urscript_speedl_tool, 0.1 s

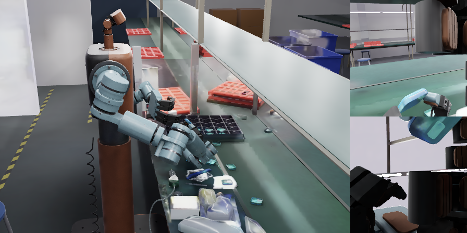R 59 674 1750, 0 -98 22, 58 -18 -80, 33, tips -68 -75 105, -80 -124 116, -52 -124 110, -14 -82 62, 5 -92 54. L 3 638 1738, 93 28 26, 32 -22 -92, 59, tips -75 72 109, -83 142 115, -60 153 113, -12 83 61, 8 92 54. Camera 853, 0 34 94, 100 0 0

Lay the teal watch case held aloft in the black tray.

speedl(in_tool([0.000, 0.000, 0.000, 0.00, 0.00, 0.00]), a=5) # right
rq_move(201) # right
set_thumb([0.000, 0.000, 0.000]) # right
set_index([0.000, 0.000, 0.000]) # right
set_middle([0.000, 0.000, 0.000]) # right
set_ring([0.000, 0.000, 0.000]) # right
set_little([0.000, 0.000, 0.000]) # right
speedl(in_tool([0.015, 0.015, 0.088, -0.12, 0.33, -0.06]), a=5) # left
rq_move(150) # left
set_thumb([0.000, 0.000, 0.000]) # left
set_index([0.000, 0.000, 0.000]) # left
set_middle([0.000, 0.000, 0.000]) # left
set_ring([0.000, 0.000, 0.000]) # left
set_little([0.000, 0.000, 0.000]) # left
